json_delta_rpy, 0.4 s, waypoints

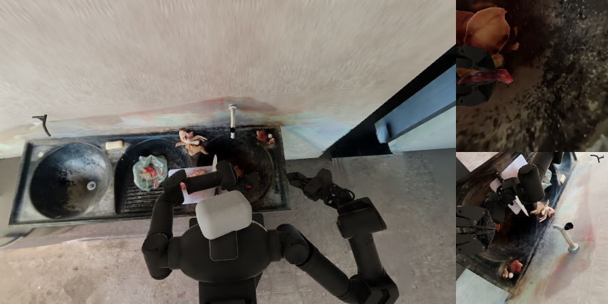R 269 -295 303, 56 54 -62, 65 -76 -7, 0. L 303 -131 -105, 9 -30 -95, -95 -31 1, 13. Camera 59 -20 1285, 33 -2 -95, -7 -100 -1

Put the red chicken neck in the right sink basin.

{"right": {"position": {"x": 0.1, "y": 0.1, "z": -0.3}, "rotation": {"roll": 0.0, "pitch": 0.1, "yaw": 0.0}}, "left": {"position": {"x": -0.8, "y": -1.2, "z": -13.3}, "rotation": {"roll": 0.2, "pitch": 0.1, "yaw": -0.1}, "grip": 0.00}}
